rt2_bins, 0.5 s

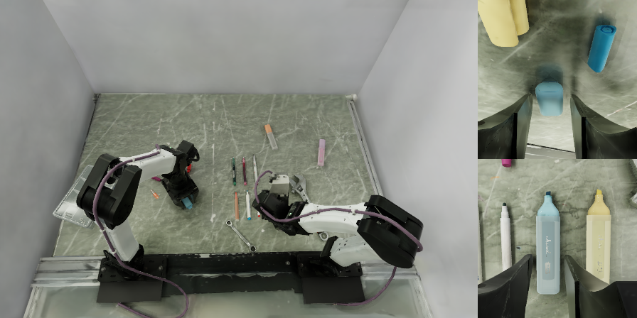R 199 -138 22, 71 2 -70, 2 -100 0, 34. L 225 157 15, -1 0 -100, 54 -84 -1, 40. Camera -179 18 968, 52 -4 -85, -3 -100 3

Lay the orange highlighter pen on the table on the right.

0 137 128 187 129 129 130 152 129 127 182 128 127 128 133
